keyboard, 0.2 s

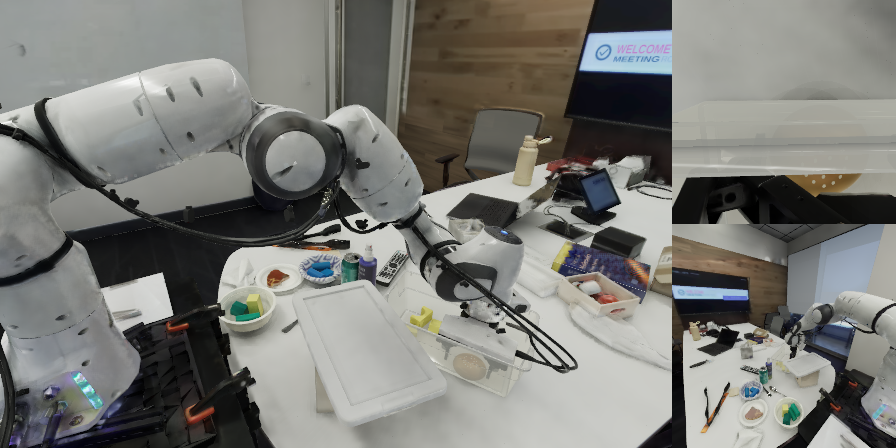R 298 643 562, -3 100 -1, -84 -2 55, 88. Camera 655, 0 45 90, 100 0 0

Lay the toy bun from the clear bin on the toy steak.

> r1 x1
